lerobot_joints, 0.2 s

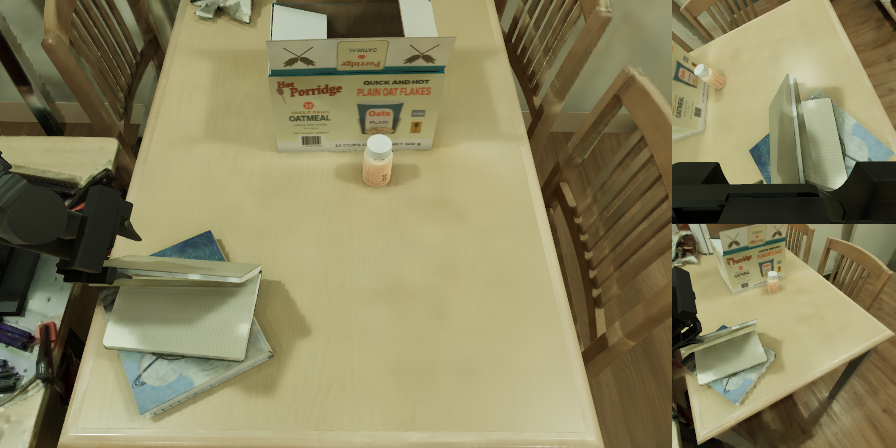R joints -28 75 62 -42 -27 -3, 298 -74 162, 66 16 -73, -16 -93 -34, 50. Camera 574 -486 825, 1 57 -82, 100 -1 0
{"j1.pos": -27.9, "j2.pos": 75.3, "j3.pos": 62.3, "j4.pos": -42.2, "j5.pos": -26.7, "j6.pos": -2.7, "grip.pos": 68}

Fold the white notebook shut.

{"j1.pos": -37.5, "j2.pos": 83.4, "j3.pos": 62.1, "j4.pos": -43.6, "j5.pos": -44.3, "j6.pos": -8.9, "grip.pos": 68}
